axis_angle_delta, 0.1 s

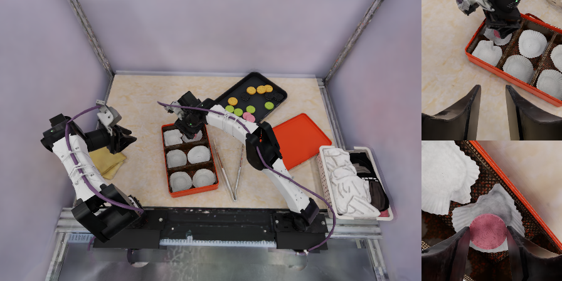R 375 130 40, 22 41 -89, 87 -49 -1, 43. L 236 313 253, 62 -69 -38, -75 -67 -1, 29. Camera -149 42 932, 48 0 -88, 2 -100 1

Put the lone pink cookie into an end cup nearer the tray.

right position: 0.1 0.3 -0.7; rotation: 0.31 -0.94 0.17 0.7; gripper: 3.3
left rotation: -0.78 -0.62 -0.11 0.1; gripper: 3.0
